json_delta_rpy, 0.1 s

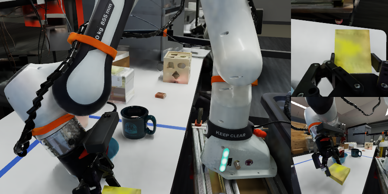R 289 270 78, -51 1 -86, 2 100 -1, 76. Camera 161 746 551, 10 -91 -40, -99 -11 0

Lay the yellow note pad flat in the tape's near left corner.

{"arm": {"position": {"x": 0.1, "y": 0.2, "z": -2.1}, "grip": 0.70}}
